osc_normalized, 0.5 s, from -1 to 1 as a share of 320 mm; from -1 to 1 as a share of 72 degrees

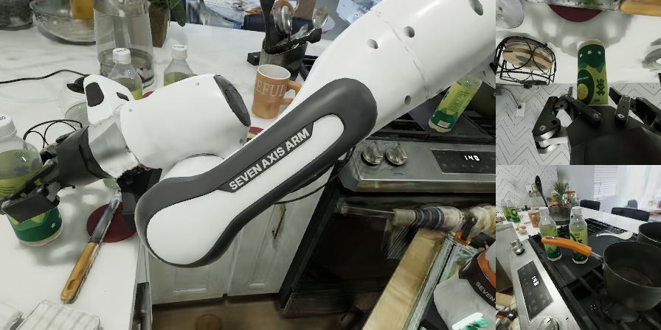R 635 566 106, 64 57 -52, -67 75 0, 86. Camera 210 625 461, 44 -64 -63, -74 -66 15

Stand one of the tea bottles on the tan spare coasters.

[0.001, 0.003, 0.002, 0.000, -0.003, 0.001, 0.48]
